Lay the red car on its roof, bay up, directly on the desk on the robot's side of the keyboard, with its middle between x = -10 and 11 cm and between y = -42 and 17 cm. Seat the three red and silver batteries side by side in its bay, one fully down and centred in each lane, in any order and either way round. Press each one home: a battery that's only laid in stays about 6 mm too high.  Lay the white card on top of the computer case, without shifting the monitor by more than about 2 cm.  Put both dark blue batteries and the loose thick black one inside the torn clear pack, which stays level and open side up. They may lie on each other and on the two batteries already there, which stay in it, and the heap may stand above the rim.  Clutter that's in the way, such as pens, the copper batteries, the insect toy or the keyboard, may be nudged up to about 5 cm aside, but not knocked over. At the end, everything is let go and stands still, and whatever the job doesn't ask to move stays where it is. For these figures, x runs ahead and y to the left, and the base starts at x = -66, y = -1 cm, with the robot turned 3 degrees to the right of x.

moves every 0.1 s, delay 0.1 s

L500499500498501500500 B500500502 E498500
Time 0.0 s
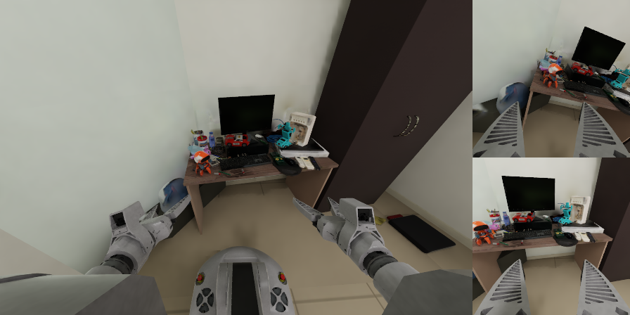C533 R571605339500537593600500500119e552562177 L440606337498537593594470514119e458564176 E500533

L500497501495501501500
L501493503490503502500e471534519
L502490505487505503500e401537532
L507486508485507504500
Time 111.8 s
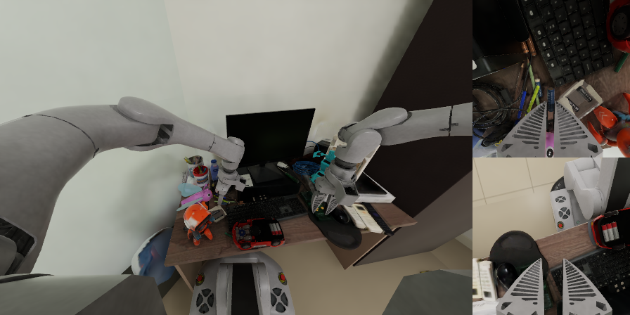C532 R585624339500600500402500519039e629511277 L473647369476597503485500401012e447513326 E500533

L496495488500482500490
L494501485500480500490
L494502485500480500490
L492503483499480500490
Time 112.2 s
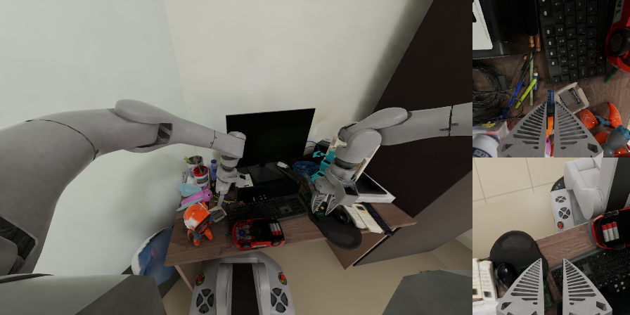C532 R585624339500600500402500519039e629511277 L472645364476597498512501401012e446513326 E500533

L493503483499480500490
L494501487501480501490e516482499
L496497494502482501490e515483498
L499496499502487500490
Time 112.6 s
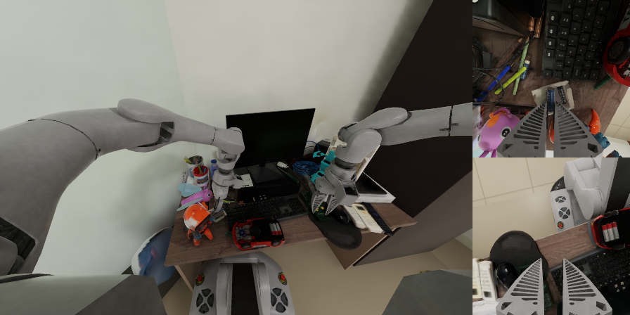C532 R585624339500600500402500519039e629511277 L470647356477597489538499407012e447512326 E500533

L499497502502490500490
L498499495501490500490e502496500
L497499496501491500490
L500498500501492500490
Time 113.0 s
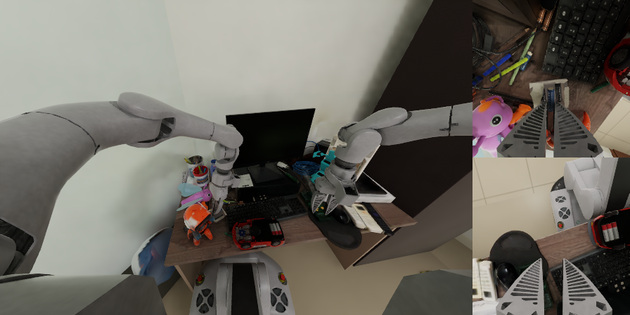C532 R585624339500600500402500519039e629511277 L469646354479597488550500413012e449510325 E500533

L500500500500494500490
L499501497500494500490e506492499
L499500495500493499490e507489498
L502497504502494499490
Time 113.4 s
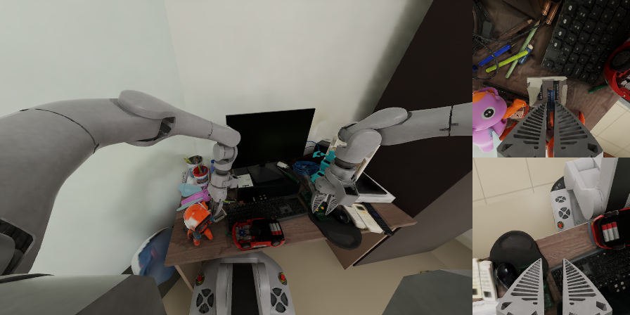C532 R585624339500600500402500519039e629511277 L468647351480597485558499419012e450509325 E500533

L502498505502498500490
L501500503
L501500502
L501500502
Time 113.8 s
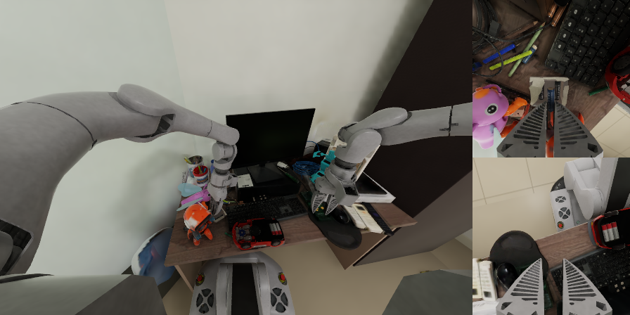C532 R585624339500600500402500519039e629511277 L469646352480597486560501420012e451508325 E500533

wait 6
L500503500
L500506501
L500513501500501499490
L500517502e514503499
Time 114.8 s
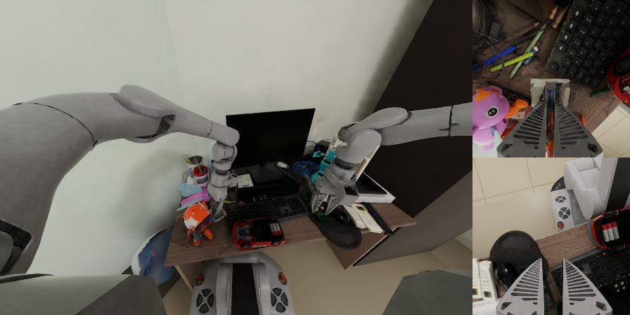C532 R585624339500600500402500519039e629511277 L469648353480597487559501419012e452508325 E500533

L499515500e518500498
L506507505
L505503502
L501502500
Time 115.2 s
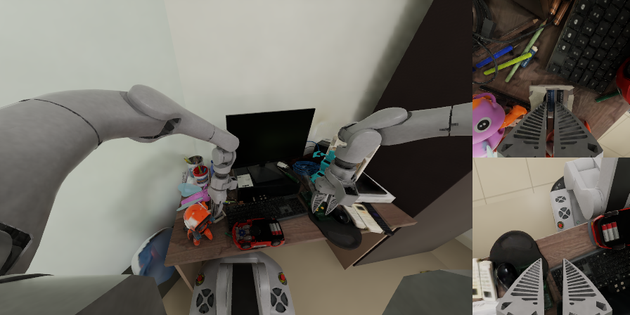C532 R585624339500600500402500519039e629511277 L469653354481597487559500419012e455509325 E500533

L500501499500501500514
hold
hold
L500501500499500500494
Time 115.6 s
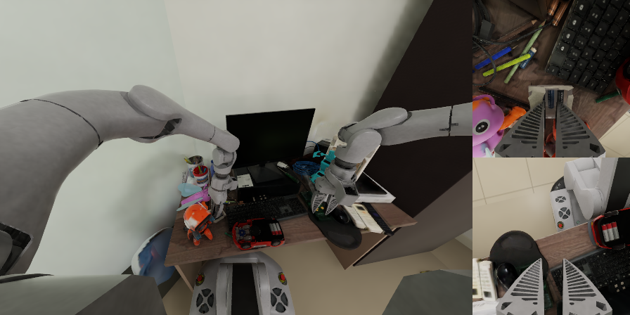C532 R585624339500600500402500519039e629511277 L469653353481597487558500419023e455509325 E500533

L500501500499500500493
L499500499500500500495
L498500498
hold
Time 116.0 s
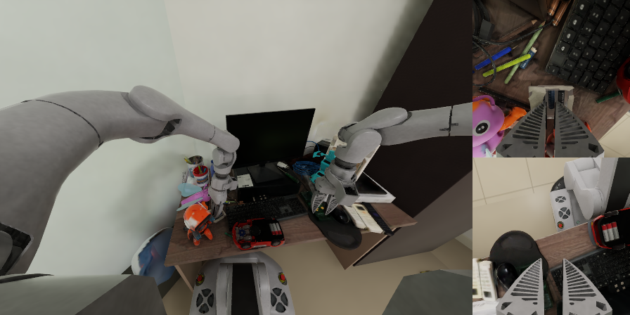C532 R585624339500600500402500519039e629511277 L468653353481597486558500419016e455509325 E500533

hold
L501490501
L501480501
L506479506500505499500e509479495
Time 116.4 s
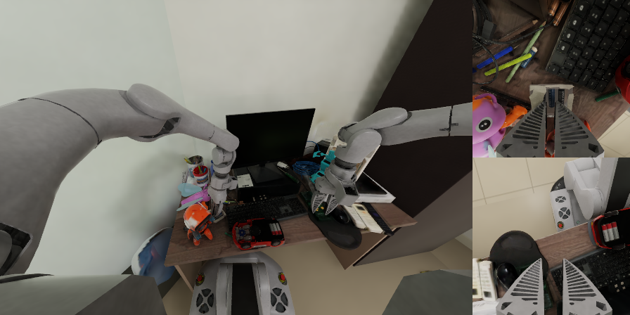C532 R585624339500600500402500519039e629511277 L469650353481597486558500419016e456507324 E500533

L510484513501510497500e514480494
L516491522502516496500
L519496523502518495500
L519500520502518495500
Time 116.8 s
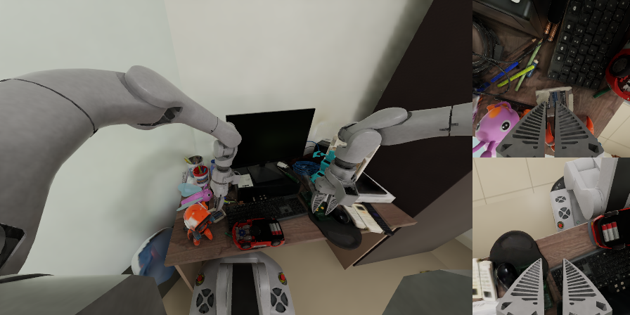C532 R585624339500600500402500519039e629511277 L473646360483598491542499409016e459502323 E500533

L519501520502517495500
L519502520501517495500
L517503519501516496500
L512502513501511497500
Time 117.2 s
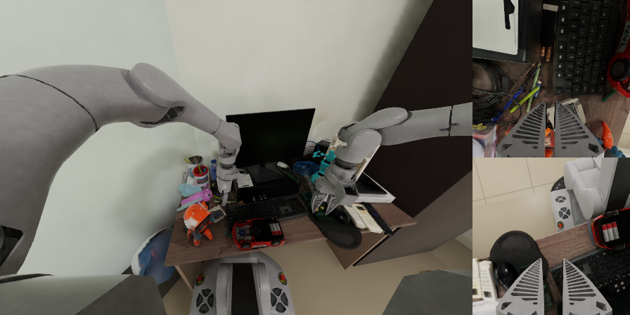C532 R585624339500600500402500519039e629511277 L480647369488599496519499402016e462501322 E500533

L510503510501509497500
L508504510501508498500
L508504509500508498500
L508504506500507498500
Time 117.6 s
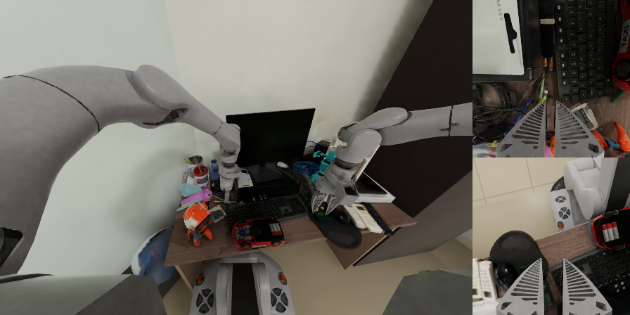C532 R585624339500600500402500519039e629511277 L483647373491600499508499400016e463502322 E500533

L506503505500505498500
L504502503500503499500
L503502503501503499500
L503503503500504499500
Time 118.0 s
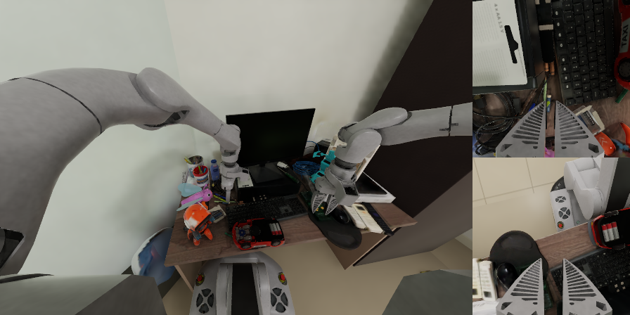C532 R585624339500600500402500519039e629511277 L485648374492600500502500400016e464503322 E500533

L503503504500504499500
L504503504500504499500
L503503502
L502502501
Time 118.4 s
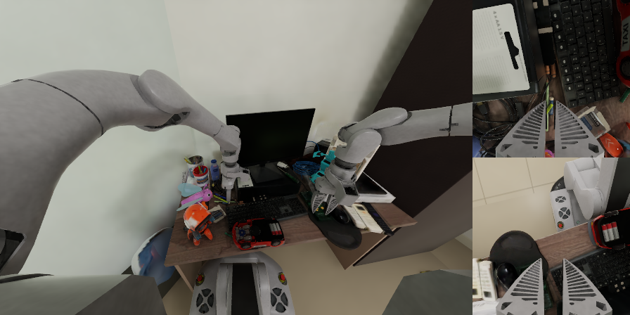C532 R585624339500600500402500519039e629511277 L486649376493600500498500400016e464504322 E500533

Le495501502
Le494500502
L499501498
L499501498
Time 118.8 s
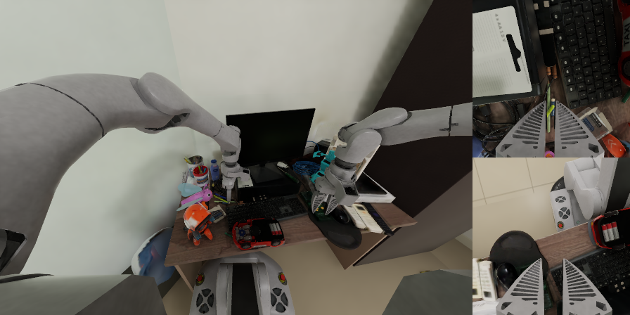C532 R585624339500600500402500519039e629511277 L486649376493600500497500400016e463505323 E500533

hold
hold
hold
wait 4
L501502499501500500495
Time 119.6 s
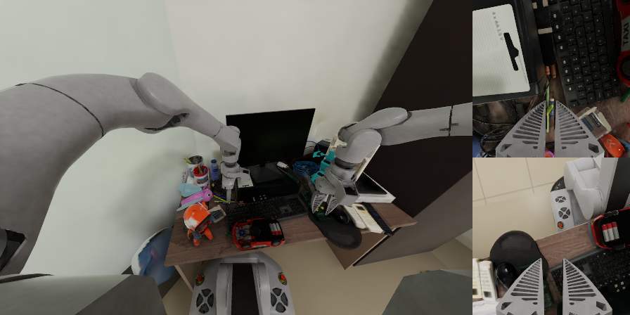C532 R585624339500600500402500519039e629511277 L486649376493600500497500400016e463505323 E500533

L502505499501499500495
L502506498
L502504499
L503504499500499500500
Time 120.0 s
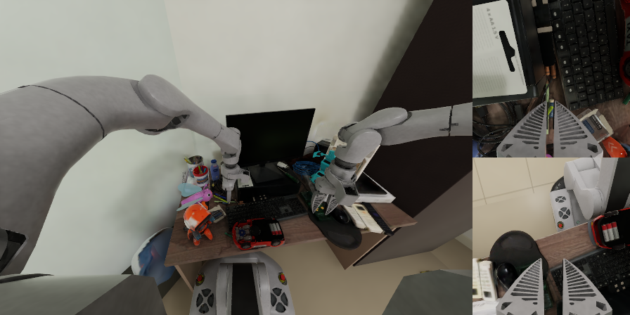C532 R585624339500600500402500519039e629511277 L486651376493600501498501400011e463506323 E500533

L503505499
L502506499500498499500
L502504500
L501504500
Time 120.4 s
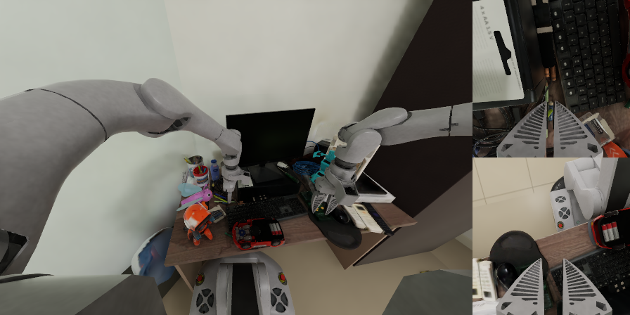C532 R585624339500600500402500519039e629511277 L487653376494600501499501400011e463507323 E500533

L501505500
L500506500
L500505500
L500503499
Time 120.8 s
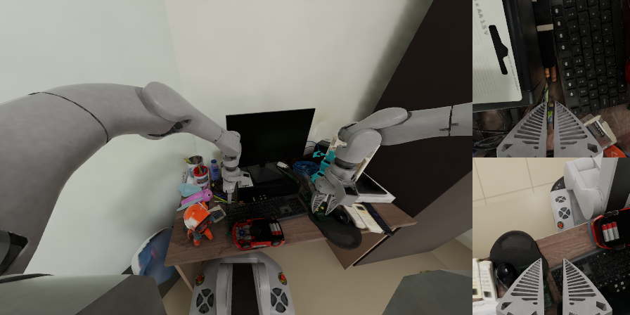C532 R585624339500600500402500519039e629511277 L486655375494600501500501400011e463508323 E500533

L500501497
L499501495
L498501496
L497502497
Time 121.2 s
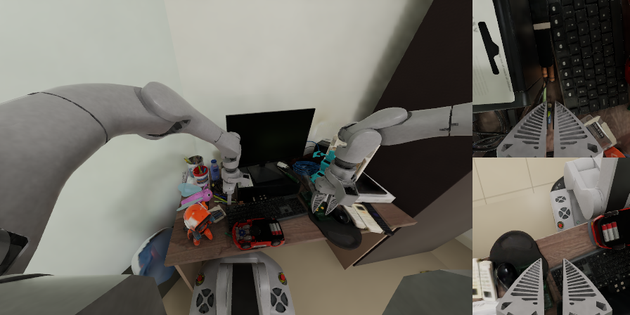C532 R585624339500600500402500519039e629511277 L486655374494600501499501400011e462508323 E500533

L497503498
L498504498
L499505498
L499504498
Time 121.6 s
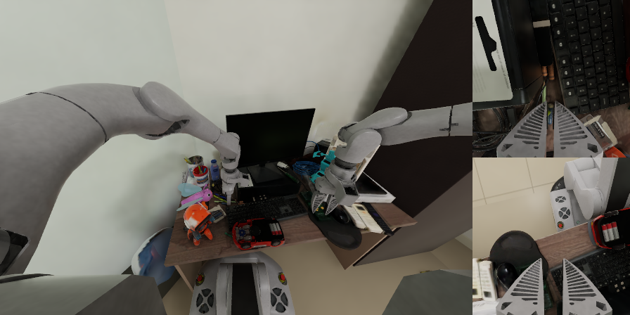C532 R585624339500600500402500519039e629511277 L486656374494600501500501400011e462509324 E500533

hold
hold
hold
hold
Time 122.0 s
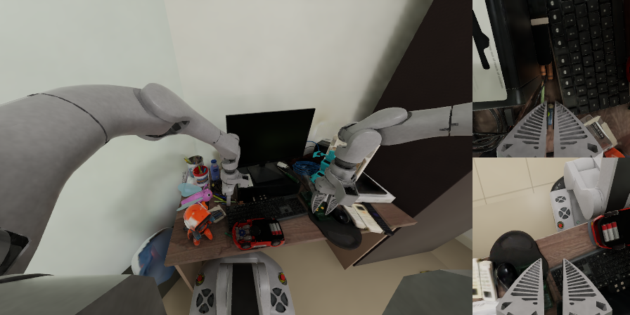C532 R585624339500600500402500519039e629511277 L485657374494600501500501400011e462509324 E500533

hold
hold
L500500500500500500488
L500500500500500500488
L500500500500500500492
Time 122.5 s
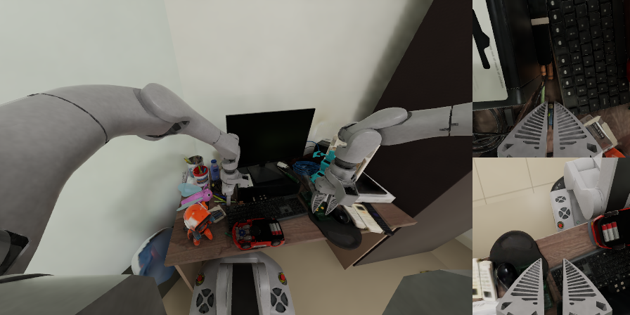C532 R585624339500600500402500519039e629511277 L485657374494600501500501400009e462509324 E500533

L500500500500500500492
L500500500500500500492
L500491498
L500482495
L497474495500497501492
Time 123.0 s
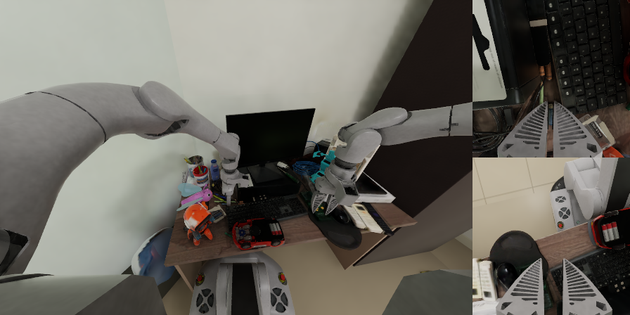C532 R585624339500600500402500519039e629511277 L485654372494600500500500400008e461506323 E500533

L496470496500495501492
L492480493500489500492
L489491490500484500492
L485498487500482501492
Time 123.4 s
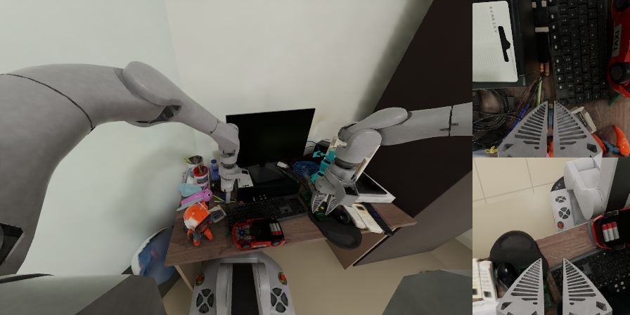C532 R585624339500600500402500519039e629511277 L483647369494600499514500401008e457500323 E500533

L486499487500482501492e476503504
L485500485499482500492e474505504
L483502484499482500492
L489501490499488501492
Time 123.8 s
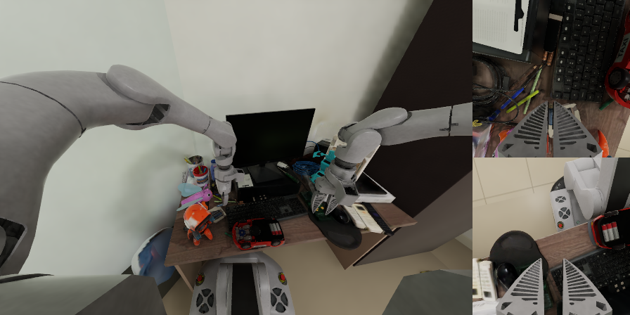C532 R585624339500600500402500519039e629511277 L479646364494600498539501408008e449501324 E500533

L492500492499491501492
L494500493500492500492
L494500493500492500492
L495500493499493500492
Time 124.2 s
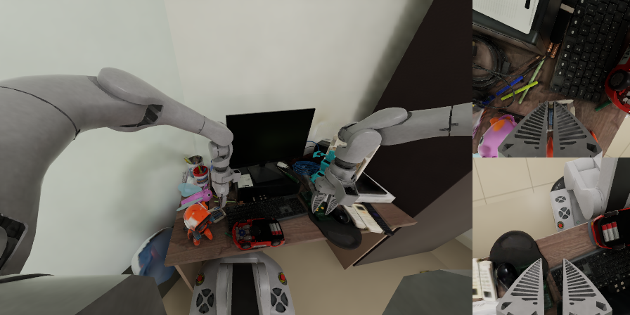C532 R585624339500600500402500519039e629511277 L476646362494600498549501413008e446501324 E500533

L496500494499495500492
L496500495500495500492e500495499
L496499494500494500492e500495499
L498498499501495500492
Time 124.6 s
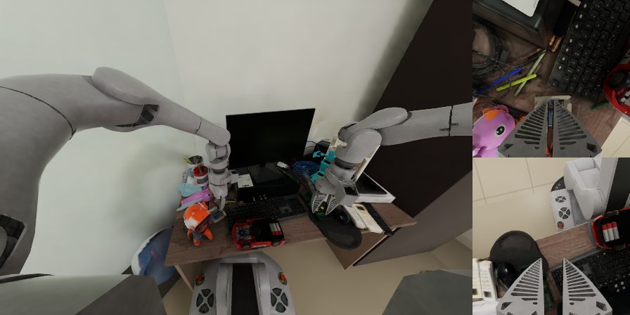C532 R585624339500600500402500519039e629511277 L475647359494600496557500418008e444501324 E500533

hold
hold
hold
hold
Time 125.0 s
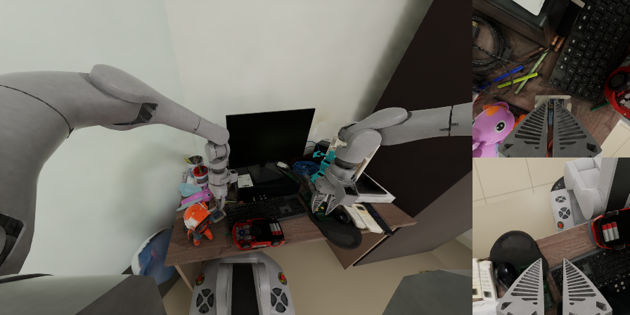C532 R585624339500600500402500519039e629511277 L475647359495600497558500419008e444500324 E500533

L499502499
L499505499
L499506499
L499506499
L499506500
L499507500
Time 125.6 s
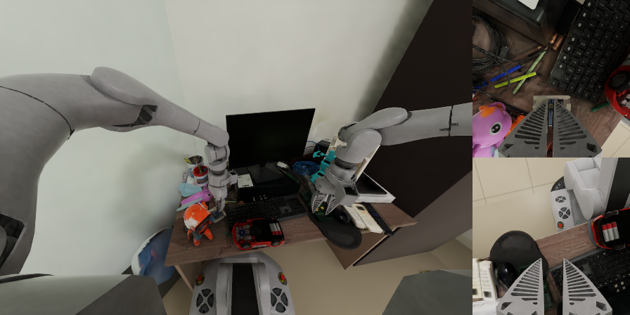C532 R585624339500600500402500519039e629511277 L475649358495600496559500419008e443501324 E500533

L499505500
L499503501500501501514
L499501501500501501504e505499500
hold
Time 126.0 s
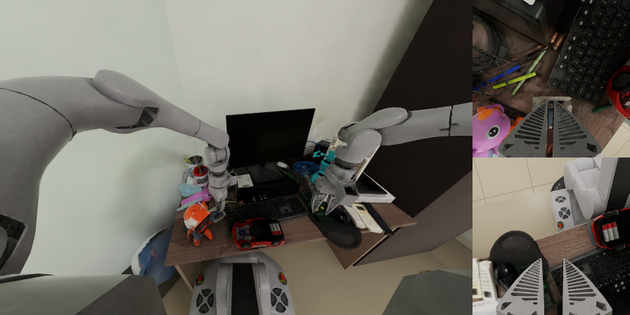C532 R585624339500600500402500519039e629511277 L474650358494600496558500418015e444502324 E500533

hold
hold
hold
hold
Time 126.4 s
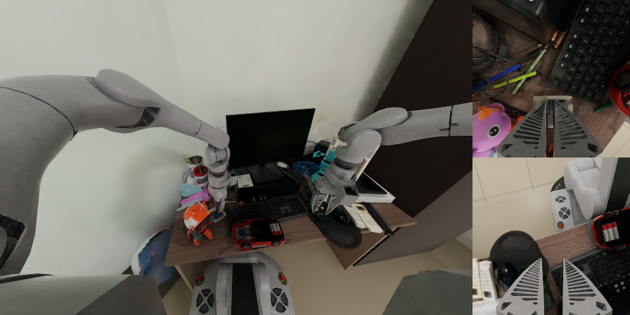C532 R585624339500600500402500519039e629511277 L474650358494600496558501418013e444501324 E500533

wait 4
L500489500
L500478500
L497461501501503497509
L494449502503506495509
L489444504505508494506
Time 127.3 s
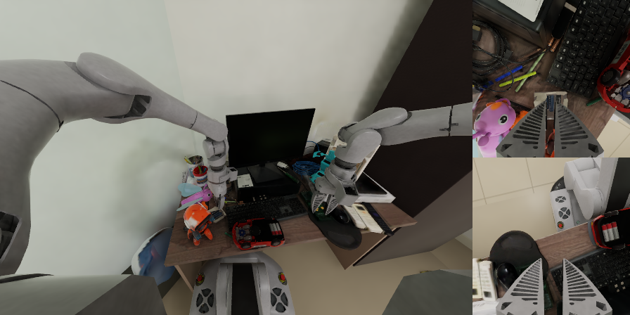C532 R585624339500600500402500519039e629511277 L474637358498600498554499416019e438492320 E500533

L489443504505509493500
L484450501505509491500
L480456500505510489500
L473468495504510489500
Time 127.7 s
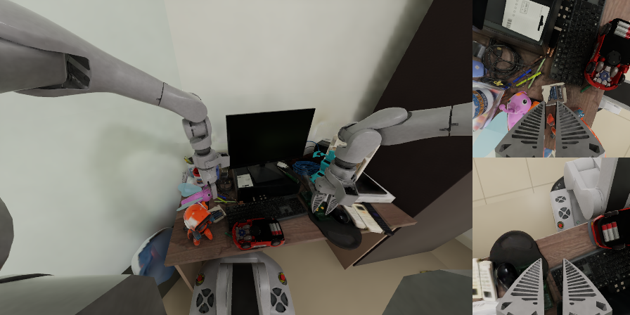C532 R585624339500600500402500519039e629511277 L468618357509600503541499409020e420481309 E500533

L471476494504510489500
L479484495503507491500e452507466
L480487495504507490500e453514463
L472490491503509489500
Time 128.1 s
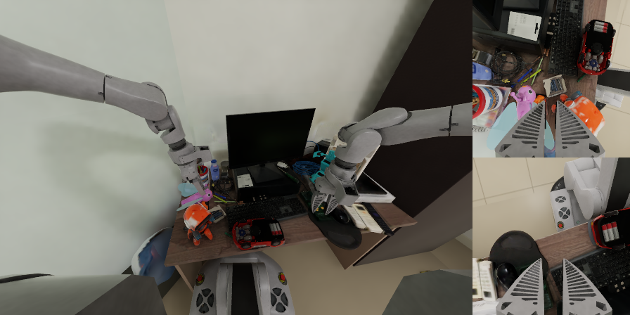C532 R585624339500600500402500519039e629511277 L457611355522597506529499404020e400480294 E500533

L478490492503507491500
L479493495503508490500
L473499490503510489500
L477499493503507490500
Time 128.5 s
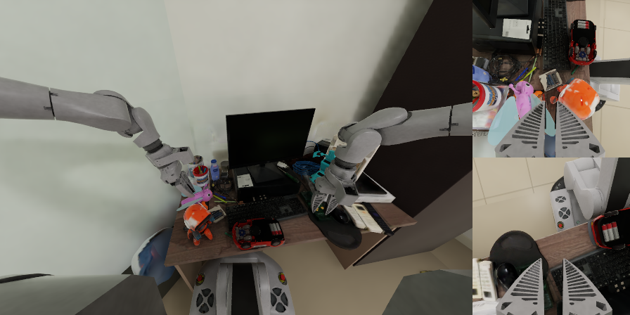C532 R585624339500600500402500519039e629511277 L445611349535594503515498401020e386488280 E500533

L480502494502507490500
L475509491502508491500
L474513490501507491500
L476514489501507491500
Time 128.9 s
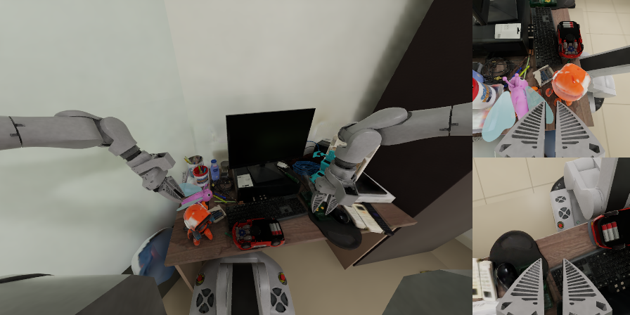C532 R585624339500600500402500519039e629511277 L436613345547588501504499400020e379499271 E500533

L473520486500508491500
L473523483500508491500
L483516489499505495500
L486520489499505496500e506501522
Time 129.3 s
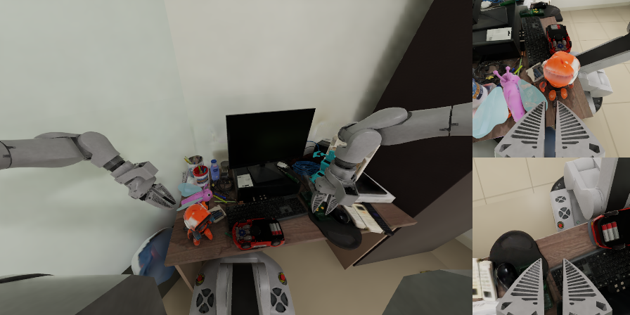C532 R585624339500600500402500519039e629511277 L427620341556583496495499400020e379505273 E500533

L484526488500507494500
L484526487499506496500
L494531489498504497500
L501536493499503497500
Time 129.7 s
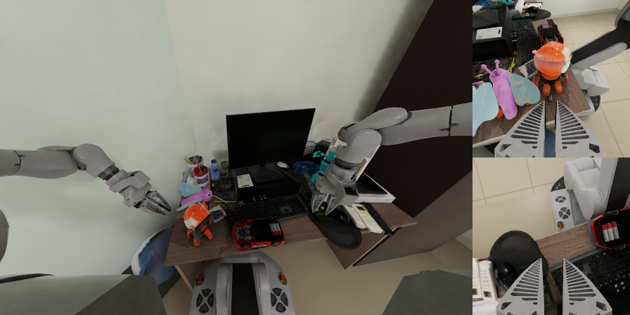C532 R585624339500600500402500519039e629511277 L423627339562578493488501401020e382508282 E500533

L500530491498503499500
L504525492
L509522499
L509521500
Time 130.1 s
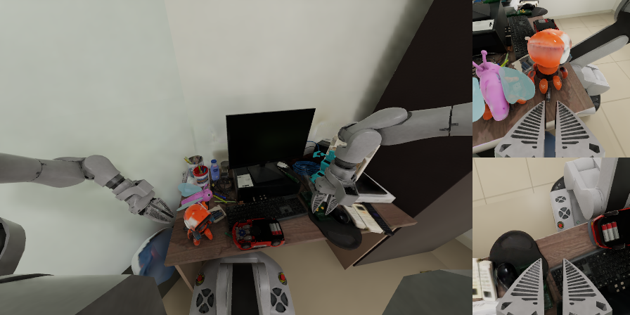C532 R585624339500600500402500519039e629511277 L425638337562578491485500401020e385513290 E500533

L507517499
L506514499
L504508499
L503507500
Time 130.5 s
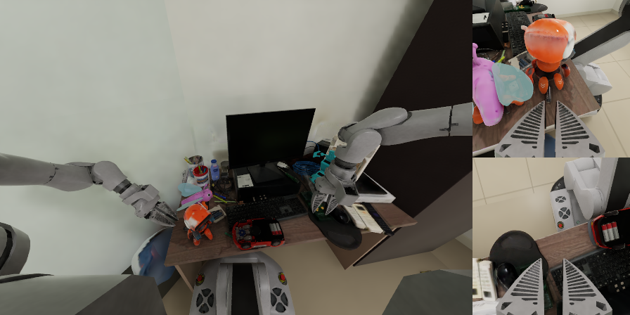C532 R585624339500600500402500519039e629511277 L427643337562578490485499401020e387516294 E500533

L503507501
L503507501
L503506501
L503506500
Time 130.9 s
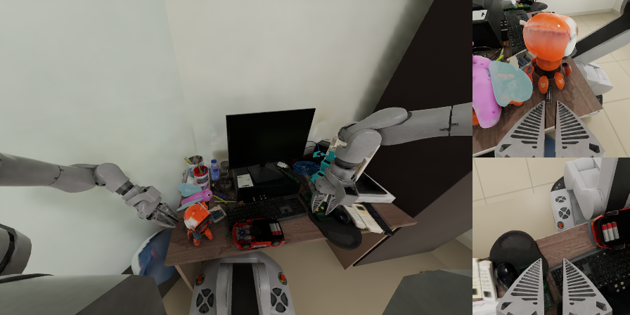C532 R585624339500600500402500519039e629511277 L428645337562578490485499401020e388518295 E500533

L503506500
L503506501
L502503501
hold
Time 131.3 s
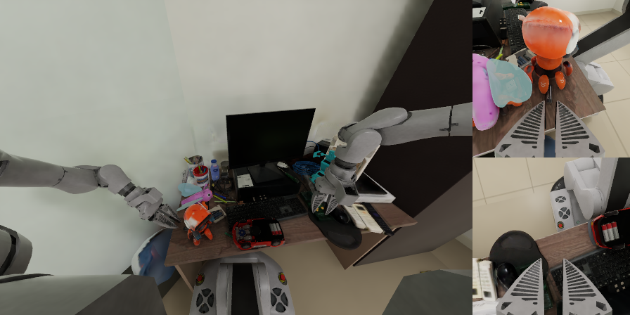C532 R585624339500600500402500519039e629511277 L429647338562578490485499401020e389519296 E500533

hold
hold
L502502500501500499496
L503504500
L503506499
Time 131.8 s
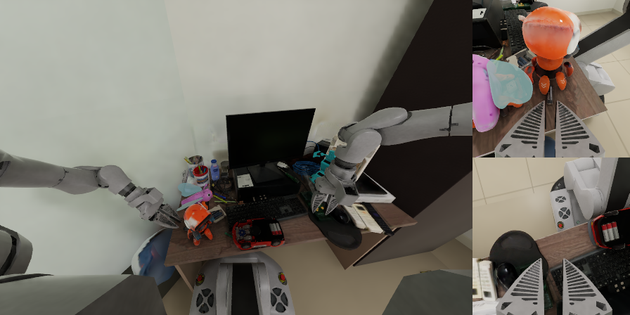C532 R585624339500600500402500519039e629511277 L429648338563577491485500401017e389519297 E500533

L503505500
L503504500
L503505500
L503505500
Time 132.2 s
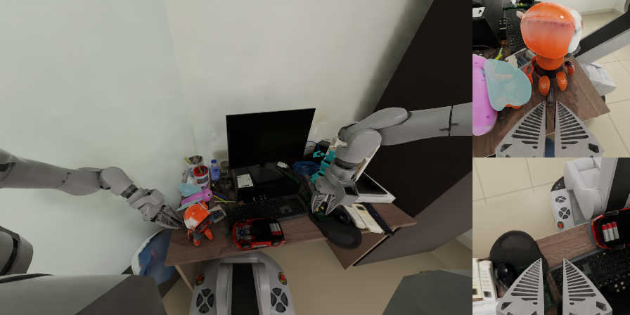C532 R585624339500600500402500519039e629511277 L431649338563577491485501401017e390521297 E500533

L502505500
L502505500
L503505500
L503505500
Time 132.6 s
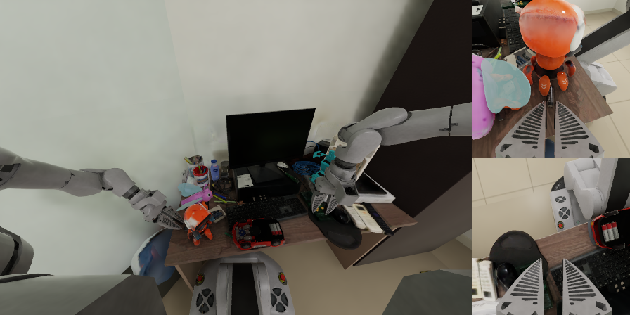C532 R585624339500600500402500519039e629511277 L432651338563577491485501401017e390521298 E500533

L502504500
L502505499
L503505500
L503505499
